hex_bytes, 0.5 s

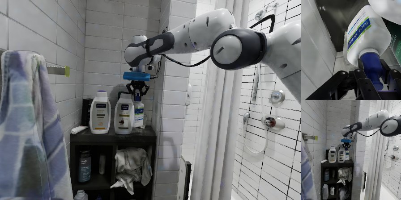R -69 79 868, 3 94 34, -99 0 10, 31. Camera 269, 1 9 100, 100 -8 0

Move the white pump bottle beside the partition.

8156C674E8B47FF9B7FEF
